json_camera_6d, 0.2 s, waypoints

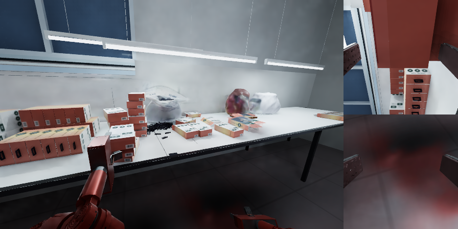R 394 581 672, -2 49 87, 100 1 1, 94. L -261 129 494, -31 -22 92, 0 97 23, 93. Base. Camera 383, 1 -97 -23
{"right": {"position": [0.394, 0.581, 0.672], "rotation": [0.003, -0.871, 0.490, 1.000, 0.011, 0.014], "gripper": 0.094}, "left": {"position": [-0.261, 0.129, 0.494], "rotation": [0.949, -0.070, 0.307, -0.004, 0.972, 0.234], "gripper": 0.093}, "base": [0.000, 0.000, 0.000]}

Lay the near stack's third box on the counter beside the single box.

{"right": {"position": [0.394, 0.580, 0.672], "rotation": [0.003, -0.871, 0.491, 1.000, 0.011, 0.014], "gripper": 0.094}, "left": {"position": [-0.257, 0.130, 0.483], "rotation": [0.949, -0.066, 0.308, -0.008, 0.973, 0.233], "gripper": 0.094}, "base": [0.000, 0.000, 0.000]}
